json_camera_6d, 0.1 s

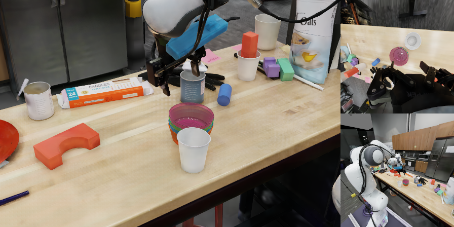R 29 -67 998, 20 74 64, -77 53 -36, 87. Camera 678, 0 -84 -54
{"arm": {"position": [0.029, -0.067, 0.998], "rotation": [0.607, 0.422, -0.673, -0.769, 0.527, -0.363], "gripper": 0.087}}

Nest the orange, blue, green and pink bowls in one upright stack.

{"done": true}
